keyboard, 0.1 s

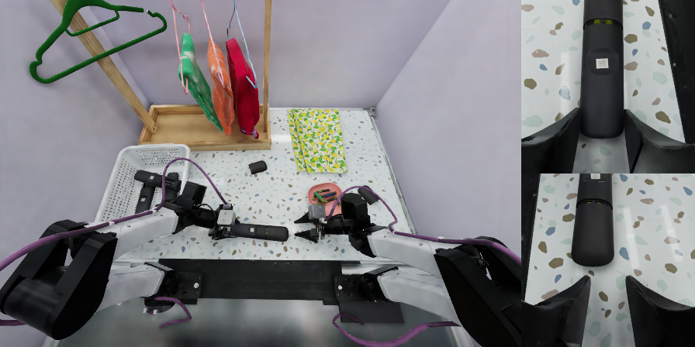R 131 666 144, -94 34 7, 8 1 100, 36. L -83 674 144, 88 46 -10, -8 -7 -99, 46. Camera 703, 0 88 47, 100 0 0

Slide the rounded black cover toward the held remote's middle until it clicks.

R> f2 s1 L> f3 s2 x46
